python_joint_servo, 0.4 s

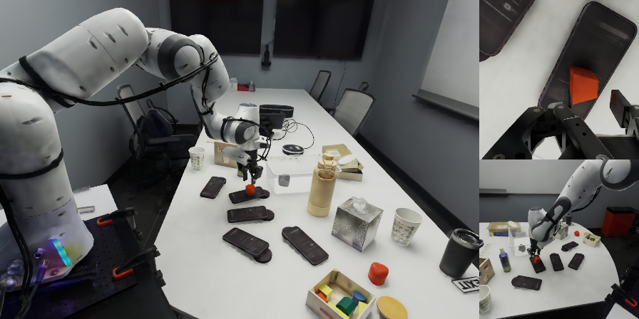R joints 8 58 7 -87 -13 150 11, 686 174 86, 9 2 -100, -18 98 0, 46. Camera 83 -608 653, 52 74 -43, 83 -56 3
arm.servo_j([0.138, 1.020, 0.118, -1.520, -0.219, 2.620, 0.191])
arm.gripper.move(0.046)

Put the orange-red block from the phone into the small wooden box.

arm.servo_j([0.141, 1.060, 0.114, -1.490, -0.221, 2.630, 0.190])
arm.gripper.move(0.061)
